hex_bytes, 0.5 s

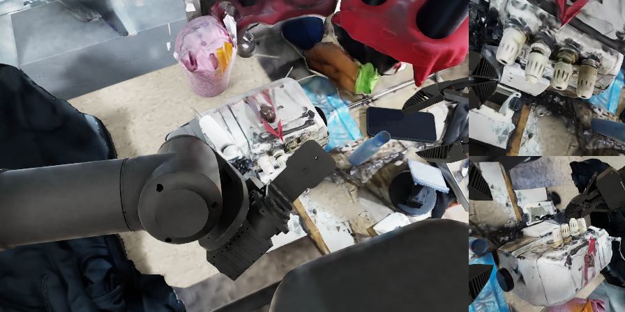R 294 498 232, -74 67 -8, -11 0 99, 73. L 53 577 150, 16 89 42, 70 20 -69, 0. Camera 698, 0 93 36, 100 0 0

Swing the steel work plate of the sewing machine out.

8987938FE7E785980D36479E7E98E4803807801FE8
